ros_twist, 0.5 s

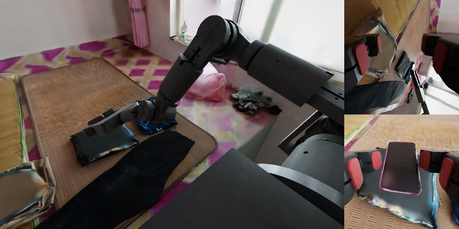R 825 -150 133, 80 16 -58, 20 -98 0, 65. L 741 483 242, 64 -58 -50, 37 -34 87, 106. Base. Head -40 40. Camera 120 -37 705, 59 -49 -64, -64 -77 0

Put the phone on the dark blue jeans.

right_twist: {linear: {x: 0.024, y: 0.126, z: -0.107}, angular: {x: 0.00, y: 0.01, z: 0.26}}
right_gripper: {position: 0.054}
left_twist: {linear: {x: 0.000, y: 0.000, z: 0.000}, angular: {x: 0.00, y: 0.00, z: 0.00}}
left_gripper: {position: 0.106}
cmd_vel: {linear: {x: 0.000, y: 0.000}, angular: {z: 0.006}}
head: {pan: 0.00, tilt: 0.00}
